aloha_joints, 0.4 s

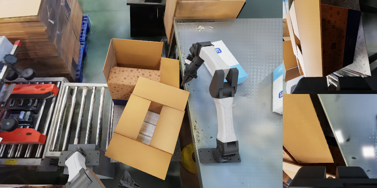R joints 7 147 133 -86 -23 26, 403 -213 365, -21 37 -91, -37 -89 -27, 0. L joints -134 127 66 -60 -49 -39, -68 119 301, 78 -28 -55, -52 18 -83, 0. Camera -122 46 1212, 48 -1 -88, -2 -100 0
[-2.334, 2.220, 1.156, -1.055, -0.862, -0.688, 0.00, 0.131, 2.573, 2.324, -1.495, -0.401, 0.447, 0.00]

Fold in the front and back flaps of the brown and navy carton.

[-2.217, 2.189, 1.017, -0.756, -0.913, -0.510, 0.00, 0.134, 2.680, 2.393, -1.493, -0.402, 0.429, 0.00]
